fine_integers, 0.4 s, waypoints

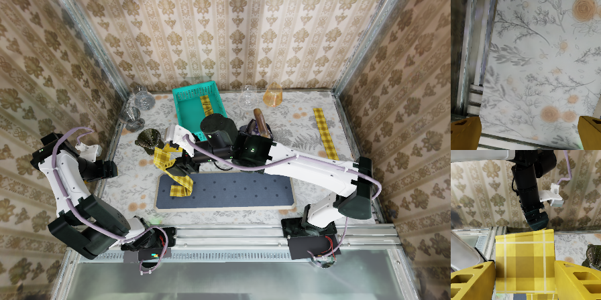R 153 154 352, 7 96 -27, 100 -8 -1, 44. L 203 445 157, 19 3 -98, 18 -98 1, 70. Camera -124 1 852, 50 -1 -87, -7 -100 -3
15310,15423,35246,-14833,-13516,-11051,4396,20277,44450,15693,-31041,-2813,-3011,6979

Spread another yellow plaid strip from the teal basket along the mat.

14994,9878,31496,-15734,-14703,-9974,4090,20320,44424,15714,-31031,-2771,-3038,7082
